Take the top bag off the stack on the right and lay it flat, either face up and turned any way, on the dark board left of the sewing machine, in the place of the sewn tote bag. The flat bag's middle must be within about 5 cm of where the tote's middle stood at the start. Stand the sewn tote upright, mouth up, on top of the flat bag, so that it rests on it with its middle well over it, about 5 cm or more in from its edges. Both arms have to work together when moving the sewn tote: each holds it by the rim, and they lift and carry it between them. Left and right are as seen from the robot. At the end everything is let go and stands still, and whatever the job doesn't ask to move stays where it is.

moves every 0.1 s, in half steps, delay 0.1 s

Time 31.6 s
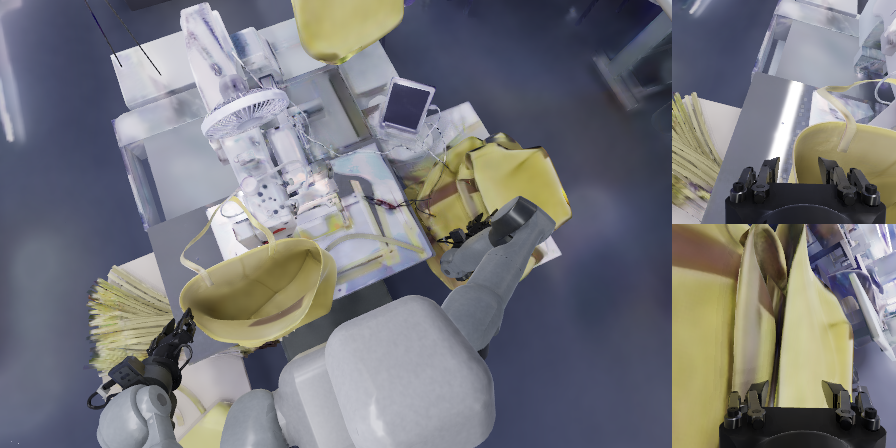C575 R648839347561540569555416500062e617721303 L410724253484580558583479552046e467626145

R497500503
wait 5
R507516514
R514532525497500501500
R510524519
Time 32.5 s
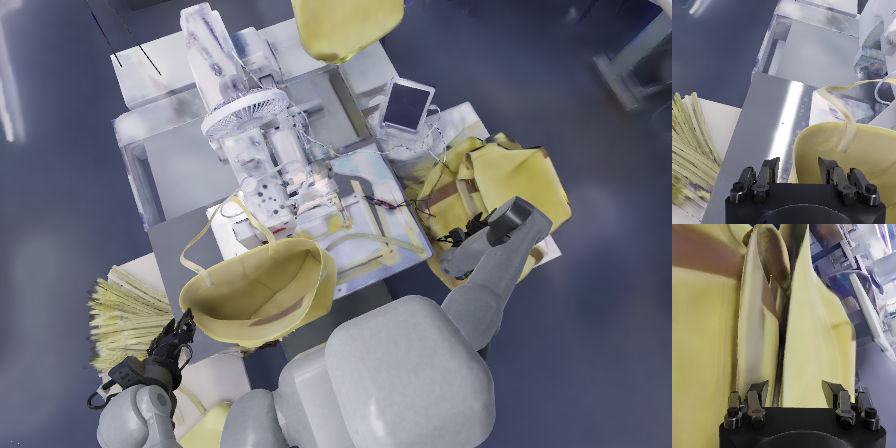C575 R649842349560541569555417500062e616723304 L410724253484580558583479552046e467626145

R511518515
R516522515
R515518512
R513510510
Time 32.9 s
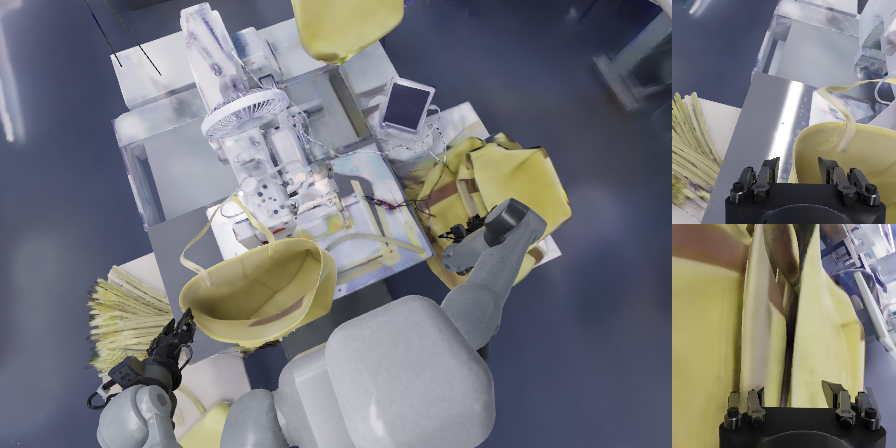C575 R652846353561540569555417501062e615725304 L410724253484580558583479552046e467626145

R514508508
R516506508
R511504504
R509504504
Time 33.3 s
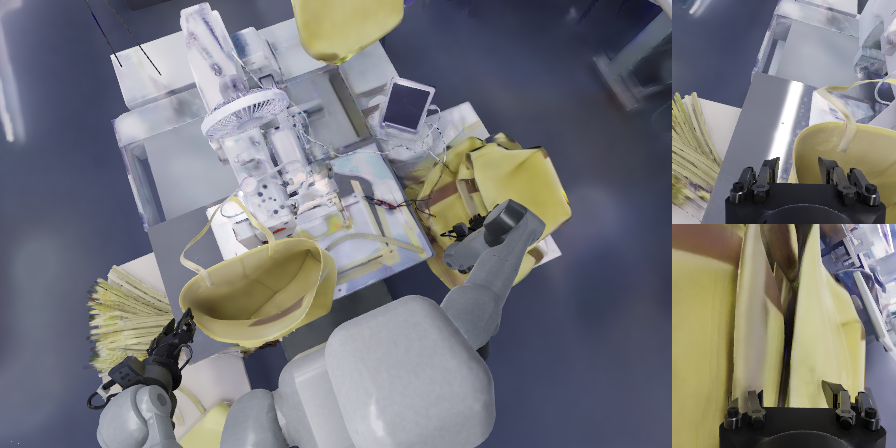C575 R654847354560540569555416501062e615726303 L410724253484580558583479552046e467626145

R511504504
R513504505
R513504505
R513504505
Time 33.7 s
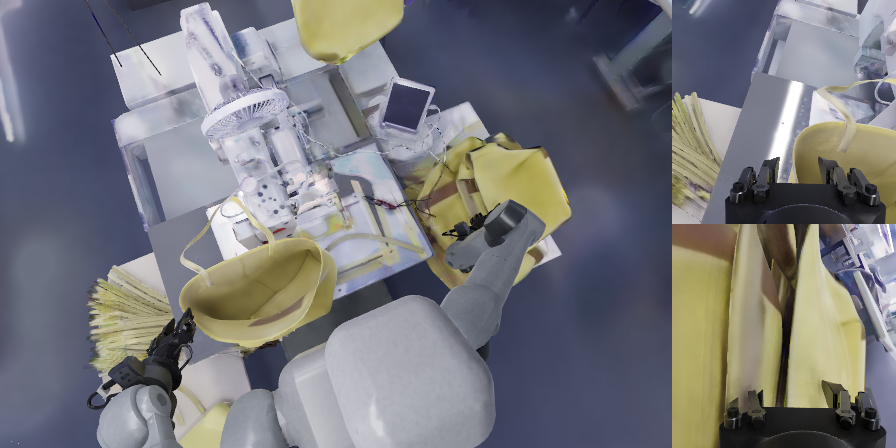C575 R655847355561540569555416501062e615726303 L410724253484580558583479552046e467626145

R510504502
R506504500497500501460
R503502499497500501460
R504498500500500500460
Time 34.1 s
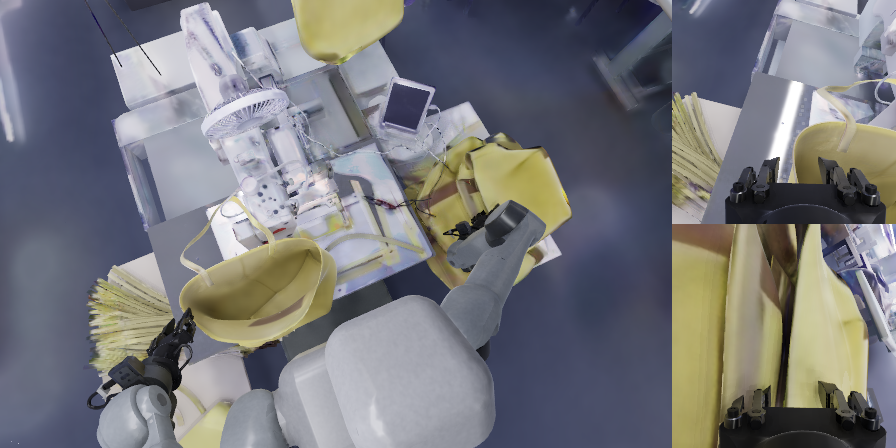C575 R656847355560541568555417501042e615726303 L410724253484580558583479552046e467626145

R503500499500500500460
R501500498500500500460
R501500498500500500461
R500500500500500500461
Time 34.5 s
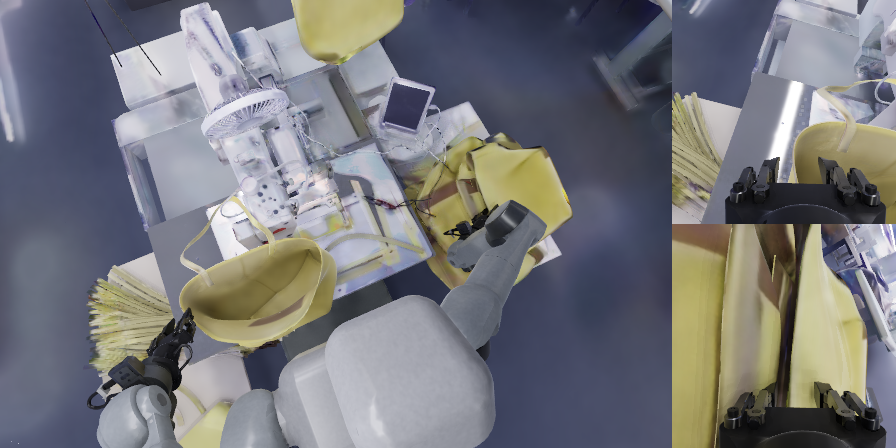C575 R656847355560541568555417501040e615725303 L410724253484580558583479552046e466626145

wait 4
R500480500501502496490 L504488527504512506500
R500458500505502493490 L508476555508522512500
R499464502504502495490 L509478549509520510500
R499464502504502495464 L509480549508520512506
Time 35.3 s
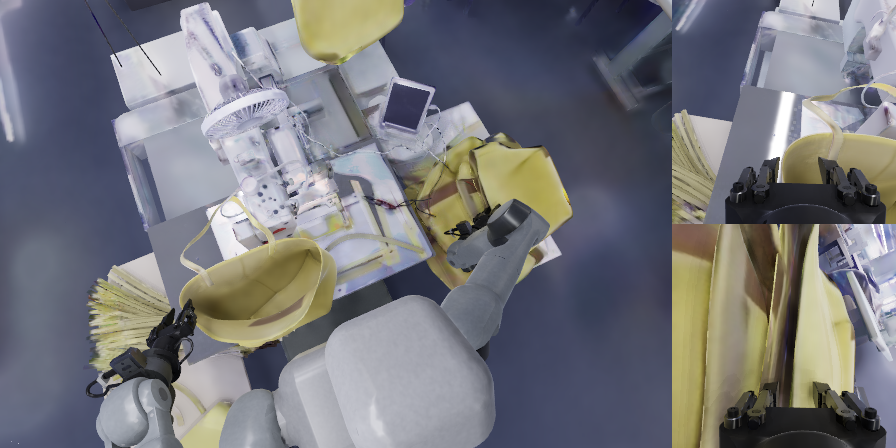C575 R657842355563538568553415499036e616724303 L411721261486577563589482542046e461626145

R499454502507504492465 L508474561510524513506
R499464502505502493467 L509480549507518509500
R503458497502498494469 L509478549507518509500
R510442491501496492470 L509474559510524513500
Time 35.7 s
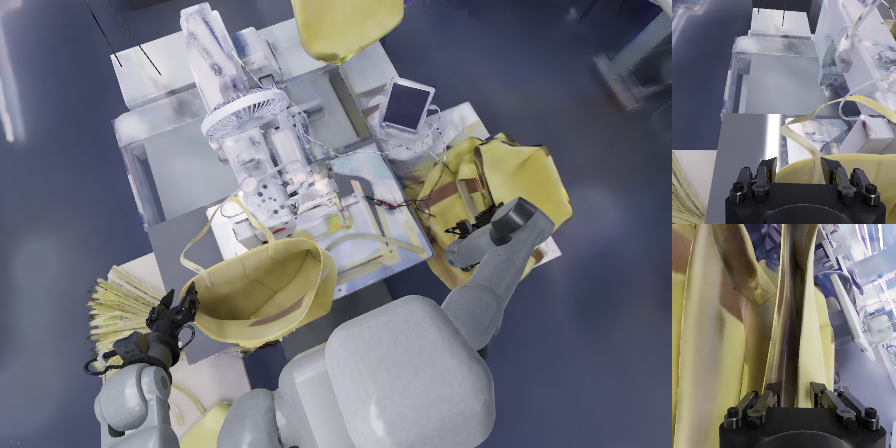C575 R658833354565532569548412495030e619720302 L413716271489572569595488527051e453626146

R513452490500496494472 L507478548509520510500
R519452484500494496473 L507480542507516509506e475488525
R526444478498490493474 L509478549508520512506e471486529
R534438473497490492475 L507478552506520511505
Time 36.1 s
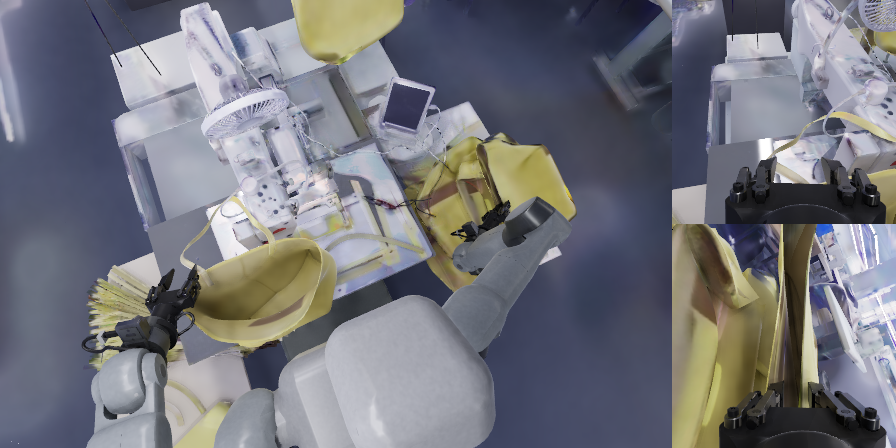C575 R660823352562529573544410498026e626712298 L414712282494567574599495512056e445625150

R537436472497492492476 L509478553507520509505
R540432470499492491490 L509476553509522510500
R542434469499492491490 L510478551509520510500
R545434468499492491490 L510478551509520510500
